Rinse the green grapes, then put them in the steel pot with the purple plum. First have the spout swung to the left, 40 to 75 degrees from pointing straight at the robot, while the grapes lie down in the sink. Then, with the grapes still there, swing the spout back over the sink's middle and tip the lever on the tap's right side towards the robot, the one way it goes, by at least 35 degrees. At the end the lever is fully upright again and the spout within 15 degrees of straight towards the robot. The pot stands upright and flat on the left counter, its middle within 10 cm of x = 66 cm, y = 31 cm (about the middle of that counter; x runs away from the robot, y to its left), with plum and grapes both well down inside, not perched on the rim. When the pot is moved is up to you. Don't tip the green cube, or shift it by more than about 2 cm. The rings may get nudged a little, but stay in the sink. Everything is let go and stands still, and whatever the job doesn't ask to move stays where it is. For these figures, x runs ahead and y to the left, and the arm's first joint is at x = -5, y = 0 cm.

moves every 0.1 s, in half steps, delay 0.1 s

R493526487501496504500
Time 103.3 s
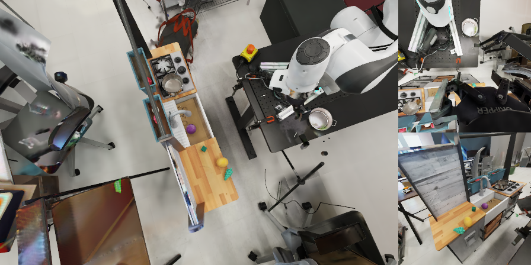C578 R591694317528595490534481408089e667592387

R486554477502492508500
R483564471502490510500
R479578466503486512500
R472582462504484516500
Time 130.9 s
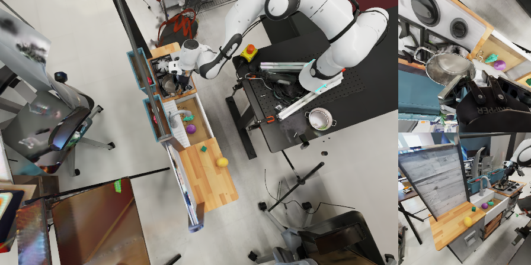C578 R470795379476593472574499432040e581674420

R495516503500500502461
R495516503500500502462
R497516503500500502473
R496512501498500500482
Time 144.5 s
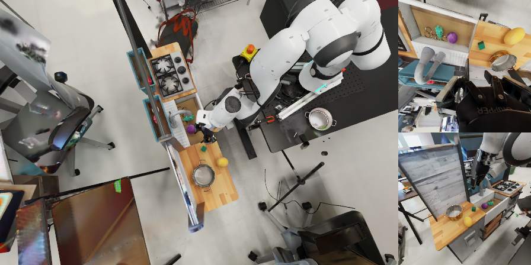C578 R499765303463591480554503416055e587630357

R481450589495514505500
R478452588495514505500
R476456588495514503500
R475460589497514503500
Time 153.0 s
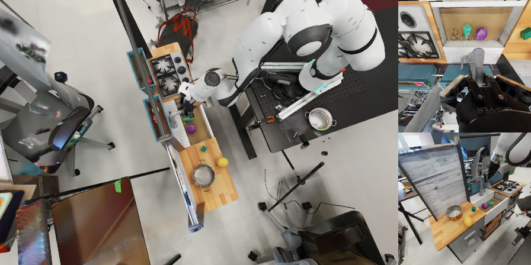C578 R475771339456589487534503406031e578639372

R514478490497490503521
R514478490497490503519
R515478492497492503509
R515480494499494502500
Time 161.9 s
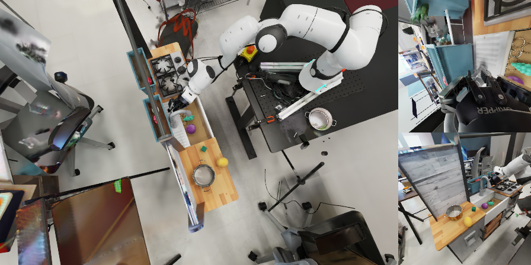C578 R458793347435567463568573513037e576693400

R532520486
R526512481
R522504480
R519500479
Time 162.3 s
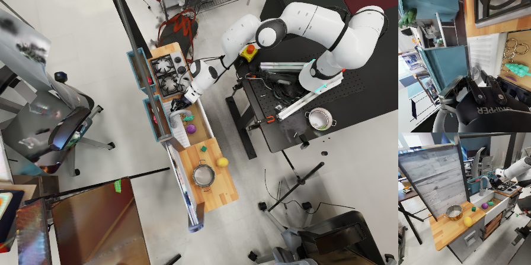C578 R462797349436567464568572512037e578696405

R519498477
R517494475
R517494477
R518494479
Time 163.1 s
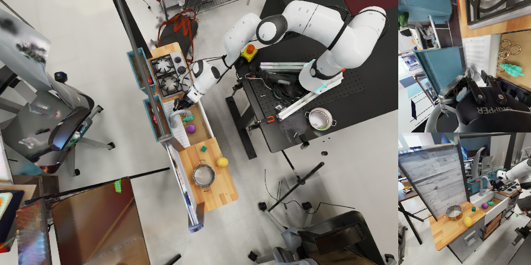C578 R465800351436568464569572512037e580697409

R503484472
R503484472
R506484474
R508486475500494500500
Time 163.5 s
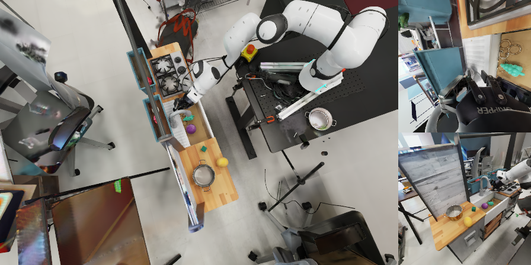C578 R464800350435568465569572511037e580697410

R510488475500492500500
R510488475500492500500
R510490475498492499500
R512490474498494499500
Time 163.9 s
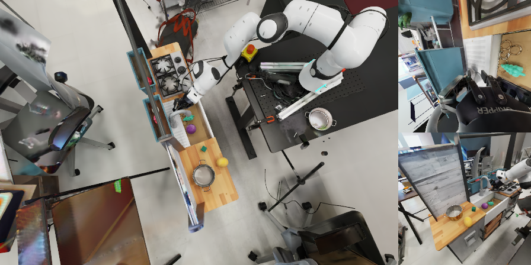C578 R464799350435568466568572512037e580697410

R512492474498494499500
R513494476498494499500
R512494474496494499500
R512494474496494499500
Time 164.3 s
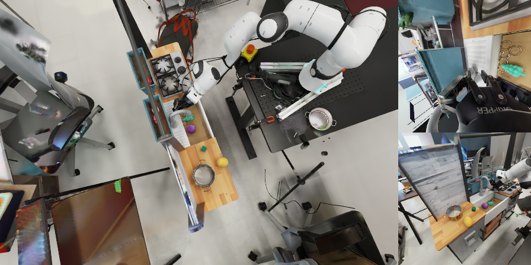C578 R464799350435568466568572513037e580696410

R512494474496494499500
R512494474496494499500
R506494492496494499500
R500494510496494499500
R496488509496494499500
R489484507498494499500
R481480505
R472476503
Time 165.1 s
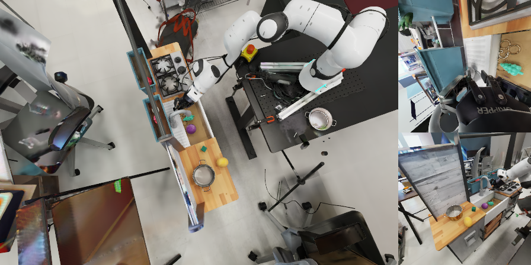C578 R465798351437568464569571513037e580695410

R467472502
R466470502
R474474496
R481480490
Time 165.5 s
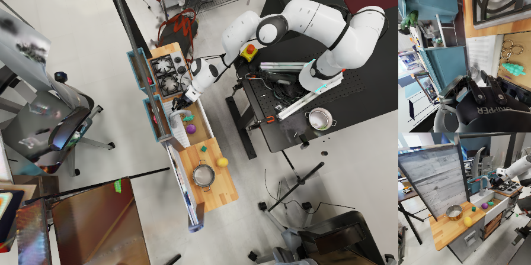C578 R463796350437569464569571515037e578692407

R487488489
R492496494
R492498502498506500500
R490500509500508500500
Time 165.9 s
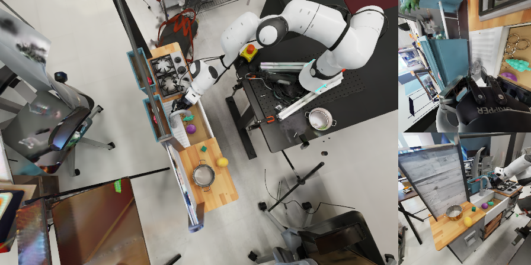C578 R463794344438568461568571516037e577691405

R486502520500510500500
R484506529500510500500
R483506533500510500500
R482506535502510501500
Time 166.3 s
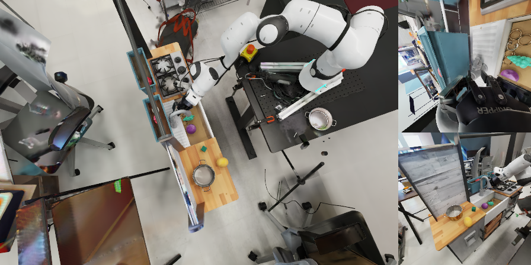C578 R464793342438568460568572516037e577691405

R484506535502510501500
R484508535502510500500
R486508528500508500500e501506496
R488508519
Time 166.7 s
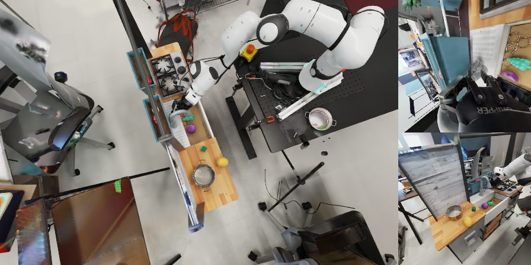C578 R463793344437568462568572515037e577691406

R490506511
R493506504
R495504497
R497504495
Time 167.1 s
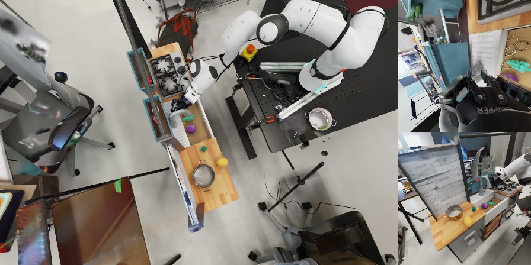C578 R462793347436568463569572513037e577691406

R499502494
hold
hold
R502498501
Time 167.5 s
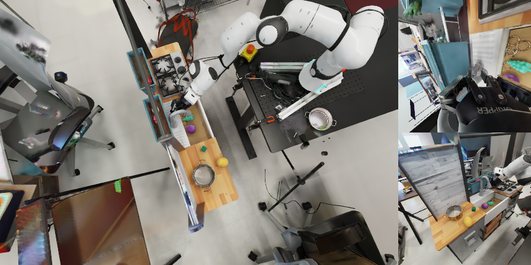C578 R461794346436568464568572514037e577692404

R504498501
R504498501
hold
hold
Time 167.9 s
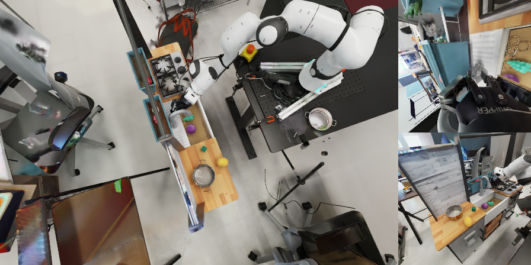C578 R461794346436568463568572514037e577692405

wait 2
R508506500
R512512499
R512512497
R514512497
R513510495
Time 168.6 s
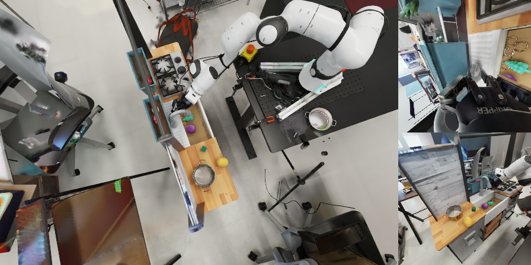C578 R463795347437568463568572515037e577693405

R514512497
R512514497
R510512500
R506510501
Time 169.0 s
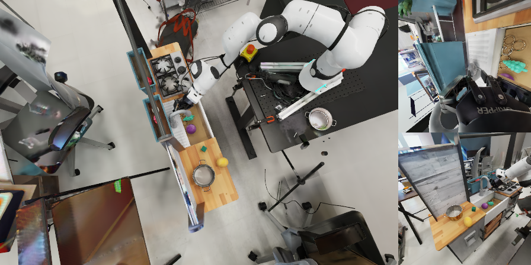C578 R465797347437567462568572514037e579695407

R502506501
hold
hold
R497498497
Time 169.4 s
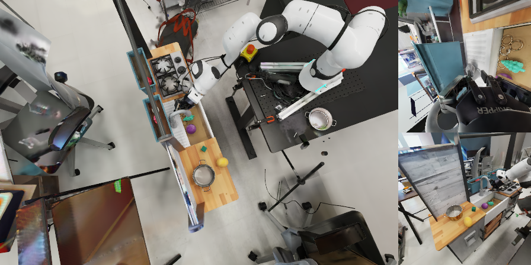C578 R466798347437567461568572513037e579695408

R497498497
R497498497
hold
hold
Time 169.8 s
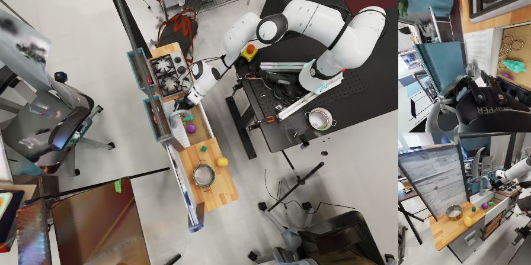C578 R466798347436568463569572513037e579695409

hold
hold
hold
hold
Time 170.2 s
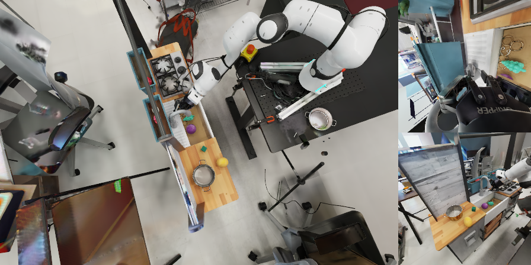C578 R466798347436568463568572514037e579695409

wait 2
R492494502500502500492
R485488506500502500492
R481486505500502500493
R478482503
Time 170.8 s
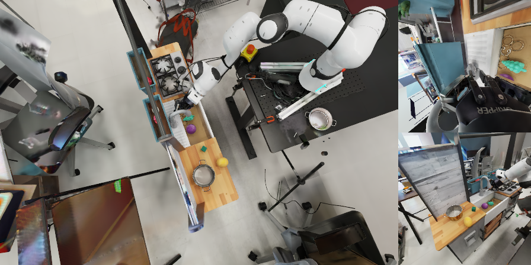C578 R465798347436568463568572513028e579695409

R475480500
R475480498
R474476496
R474472496
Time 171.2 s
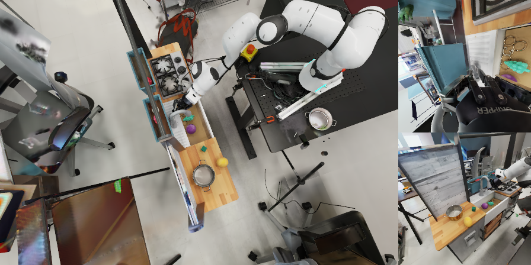C578 R463797347436568464569571511028e579695407

R474470496
R475468498
R475468498
R472466497
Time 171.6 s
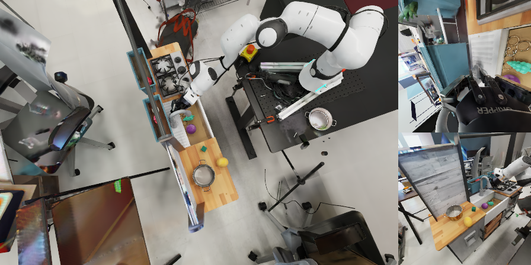C578 R461795346436568464569571512028e577693403

R474466494
R471464493
R473464492e486488450
R475464492
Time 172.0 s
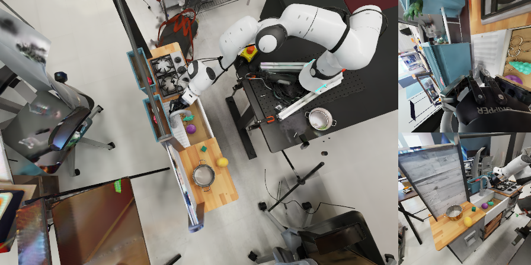C578 R458794346436568464569571513028e576692399

R477464491
R479464489
R483468490
R488472493
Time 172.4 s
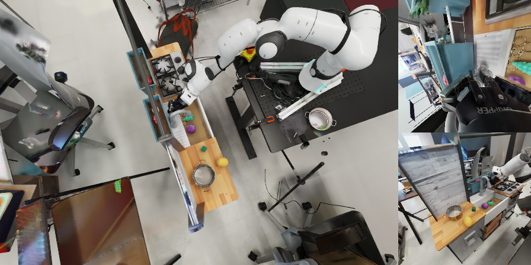C578 R457792345436568465569571514028e575692395

R490476494
R493478496
R493478496
R493478496
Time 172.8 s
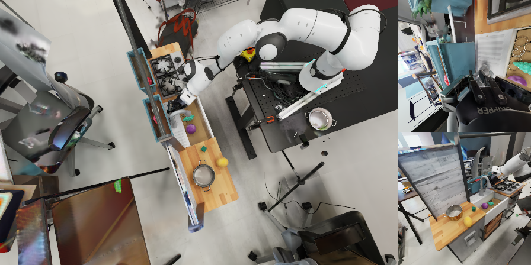C578 R456792345436568465568572514028e574692394

R493480496
R495484495
R495488495
R495490497
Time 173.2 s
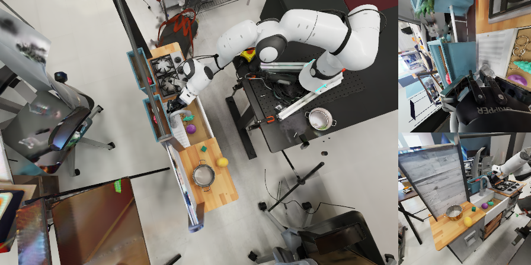C578 R456790345436568464569571514029e574691392

R495490497
R495490497
R495492497
R495492497
R495492497
R495492497
R495492497
R495492497
R495492497
R509484496498498500500
R524478496498496499500
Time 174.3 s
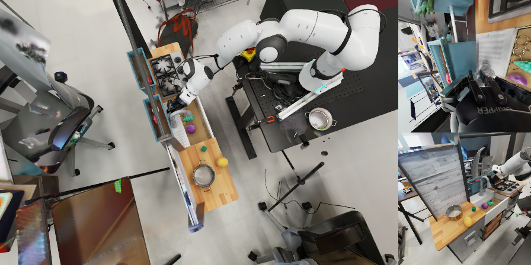C578 R456790345436568464569571514029e574691393

R533470500
R539468507
R549478515505498497500
R561494520507496494500
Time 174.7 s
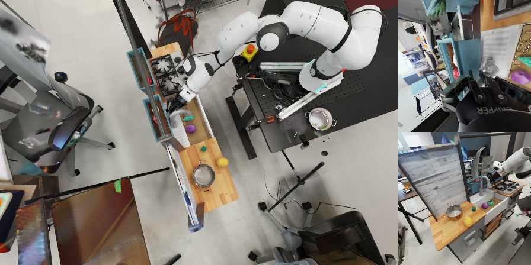C578 R456782344435565461567573510029e574686400

R575516535505506488500
R584532547502514483500
R587550551497526478500
R588560548491532473500
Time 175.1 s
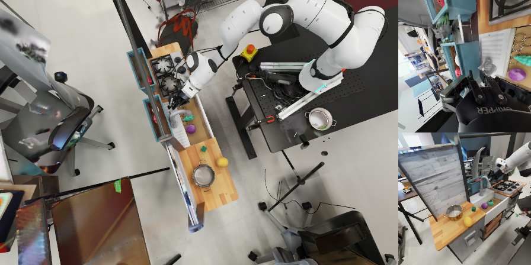C578 R460779349435566463570572506029e577680410

R585566537489538472500
R580566525487540472500
R578564514487540472500
R574564507485540473500
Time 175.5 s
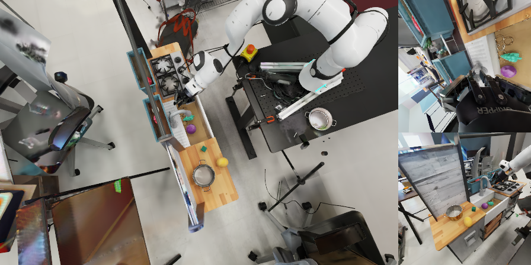C578 R467786355437571470577563487029e581679419

R571566503485540473505
R568568502483542473505
R565570498483542473509e510514516
R565570496483544471500e506514509
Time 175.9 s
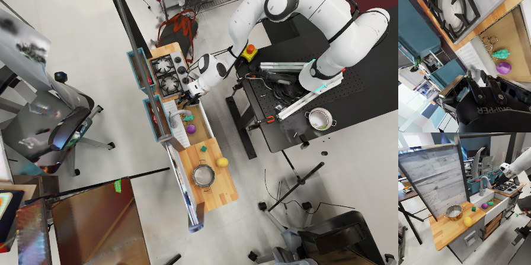C578 R474792357439576477578552466034e583680423

R560570493483544471508
R560572493485544471500
R560572491485542471509
R559572488485542471505e495514487
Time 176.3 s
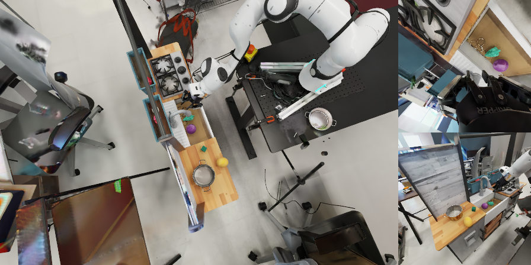C578 R478798357444581482573539444042e583681423

R558572484485542471509e491512480
R555572482486542470500
R551572483488542470509
R550570484488542470505
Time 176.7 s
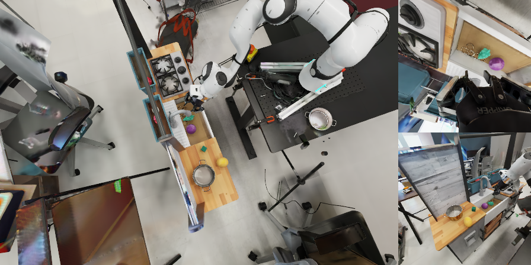C578 R483804355450585486562524426052e582682421

R548570484487540472508e486514466
R546568485489534474500e483514465
R540562486492528477500
R534554487493524481500
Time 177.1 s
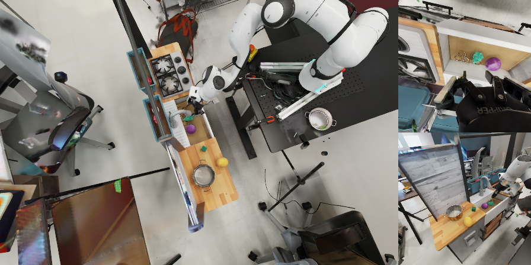C578 R486810353458590488548511413060e581684418

R531550490496522483500
R533552494496520483500e486508468
R535554493498518482500e486508466
R535552491498516484500
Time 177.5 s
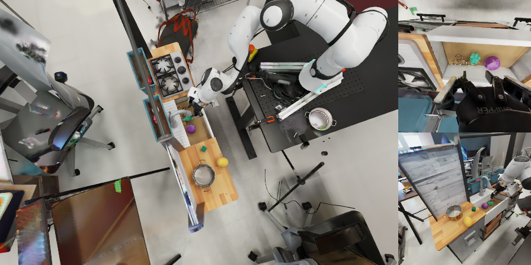C578 R487812351462592488537504407060e579684415

R531542490497514486500
R530536495497508488500
R531534499500504490500e494502483
R531536501502500491500e494502485
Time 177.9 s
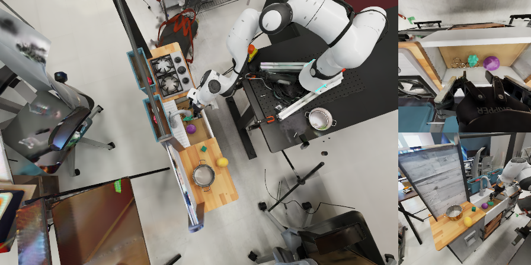C578 R487814350464593489530500405060e578684413

R533534500502498493500
R531530501502498493500
R531528501502498493500
R527524502503498495500
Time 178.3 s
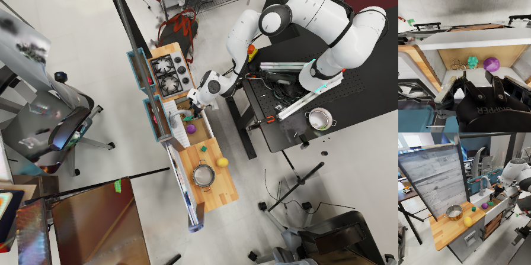C578 R488816350466593489529499404060e578685411

R518514500
R512506499
R506500499
R504498499
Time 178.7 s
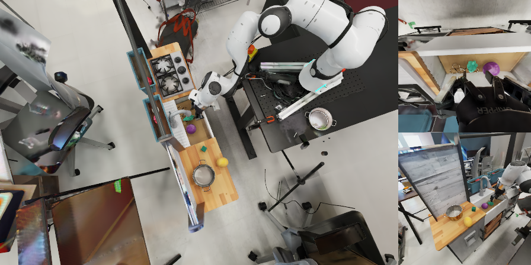C578 R491819350467594490530500405060e578685411

R504498499
R504498499
R504498499
hold
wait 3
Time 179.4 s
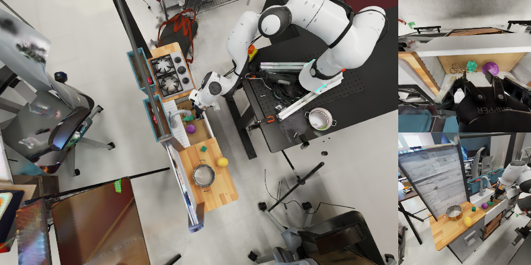C578 R491819349467594490530500405060e577685410

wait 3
R495522503
R491544504500502500500
R484564502
R478574495e495564446
R477568489e494560442
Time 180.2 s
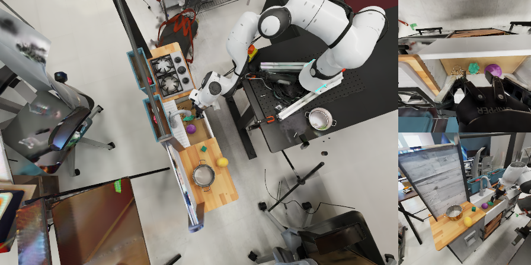C578 R491822352468594491529501404060e577686410

R474564486
R471554482
R473550484
R479550489e503554454
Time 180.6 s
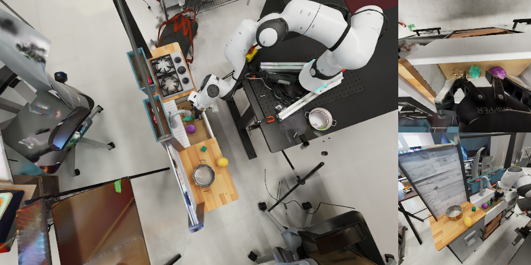C578 R489827351468594491528501404060e576690404

R484550492e504550456
R484546492
R483542488
R484542485
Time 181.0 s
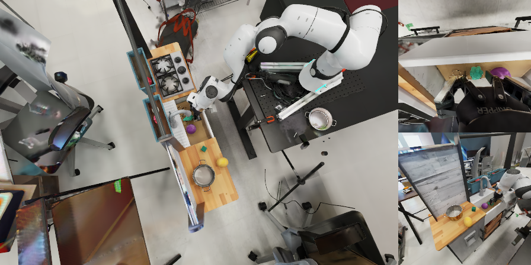C578 R487831351468594491528500404060e576693399

R488542486
R493540489e507544469
R496536491e508538473
R496532493
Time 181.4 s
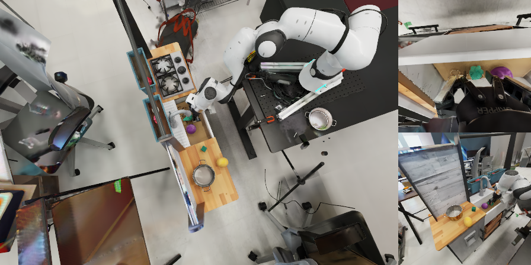C578 R486832350468594491528500404060e576695397

R498528492
R501528494500496500460
R501528496500496500460
R501526496498496500460
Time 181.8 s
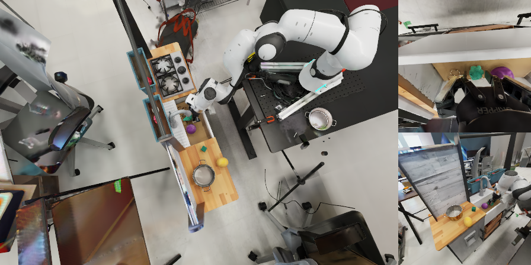C578 R486833349468594491528500404053e576696395

R501520496498498500460
R501514498500500500460
R504514499500500498460
R506512499501500498460
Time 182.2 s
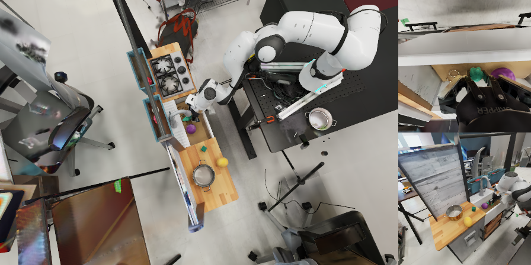C578 R485835349467594490530500405041e576698395

R508512498
R508512498
R508512498
R510512498
R510512500
R510512500
R510512500
R510512500
R510512500
R510512500
R510512500
R510512500
R510512500
R510512500
R510512500
R510512500
R510512500
R507468496500500498490
R504426493500498500490
R516396488500496502490
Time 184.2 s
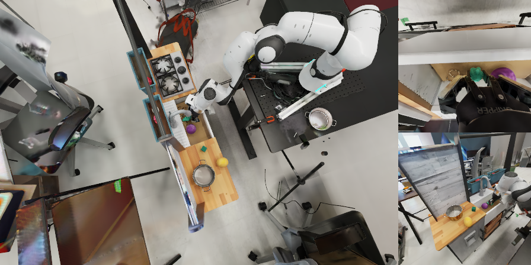C578 R484834349467594489530500405041e576697395

R526368489500496502490e470342512
R557366473499492504490e470328495
R585372459498490509490
R592394446498490507490
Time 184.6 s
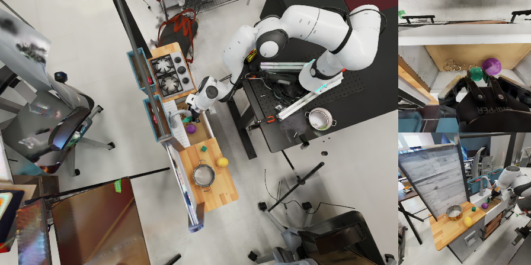C578 R485822343463592485535499406041e573686394

R591412444499490502490
R579426445498490499490
R566430442500490498490
R554430435499490496490
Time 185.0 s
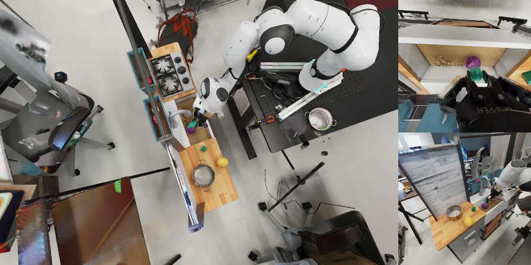C578 R495813332462590481541498409041e571674391

R545430431500488498490
R539430426499488496490
R537432425501488494490
R535436425501486494490
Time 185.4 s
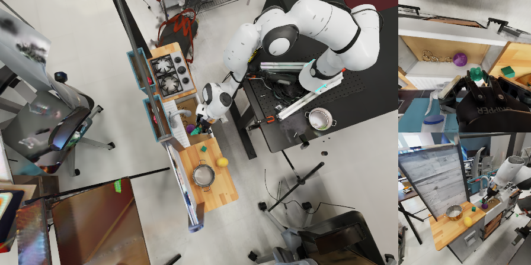C578 R499807319464590476546495412041e571669386

R536438427501484494490
R536440429501482494490
R534442430501482494490
R532440428501480494490
